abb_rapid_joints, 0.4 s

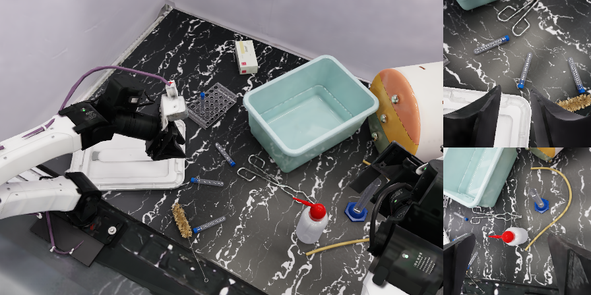R joints -3 51 75 -57 -12 16, 237 -270 330, 84 15 -53, -2 -95 -31, 89. L joints -15 49 33 -23 33 18, 220 159 146, 50 -70 -51, -79 -61 8, 35. Camera -191 -185 975, 46 27 -85, 50 -87 0
T_ROB_R: MoveAbsJ [-2.8,51.3,75.3,-56.9,-11.9,15.8], vmax, fine, tool0;
T_ROB_R: g_MoveTo 89.2;
T_ROB_L: MoveAbsJ [-15.0,48.9,32.8,-22.8,32.9,17.7], vmax, fine, tool0;
T_ROB_L: g_MoveTo 35.0;

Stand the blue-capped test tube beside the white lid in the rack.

T_ROB_L: MoveAbsJ [-18.5,57.8,28.4,-14.9,35.7,28.0], vmax, fine, tool0;
T_ROB_L: g_MoveTo 34.0;
